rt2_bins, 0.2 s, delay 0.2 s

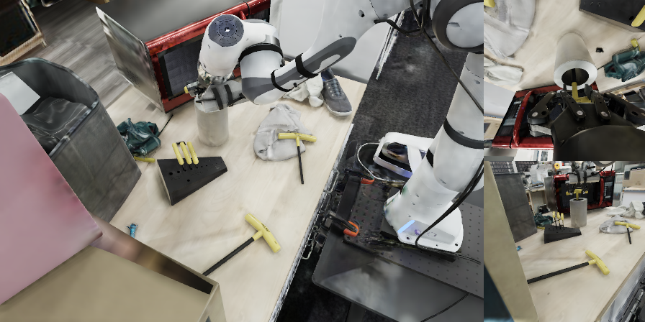R 669 5 172, 38 -33 -86, 66 75 1, 45. Camera 246 659 824, 26 -56 -79, -90 -43 0

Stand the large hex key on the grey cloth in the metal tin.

0 115 137 148 131 130 126 120
